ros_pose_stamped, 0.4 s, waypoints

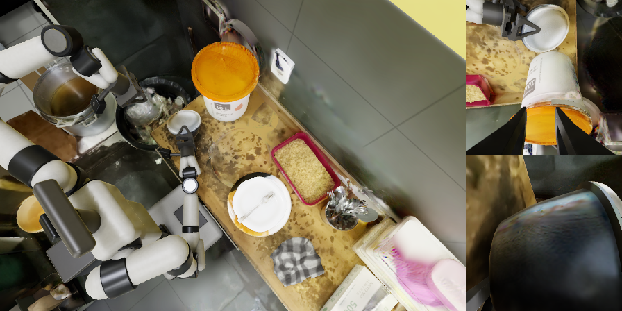R 350 199 59, 47 83 -31, 15 27 95, 75. L 286 241 397, 33 -6 -94, 17 99 -1, 25. Camera 253 -237 1101, 18 21 -96, 77 -63 1
right_pose: {position: {x: 0.3503, y: 0.1986, z: 0.0590}, orientation: {x: 0.206, y: 0.782, z: 0.569, w: 0.150}}
right_gripper: {position: 0.0745}
left_pose: {position: {x: 0.2861, y: 0.2410, z: 0.3971}, orientation: {x: 0.084, y: 0.981, z: -0.018, w: 0.171}}
left_gripper: {position: 0.0250}

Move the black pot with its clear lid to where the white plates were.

right_pose: {position: {x: 0.3499, y: 0.1988, z: 0.0580}, orientation: {x: 0.206, y: 0.782, z: 0.569, w: 0.150}}
right_gripper: {position: 0.0900}
left_pose: {position: {x: 0.2861, y: 0.2408, z: 0.3971}, orientation: {x: 0.084, y: 0.982, z: -0.019, w: 0.171}}
left_gripper: {position: 0.0255}
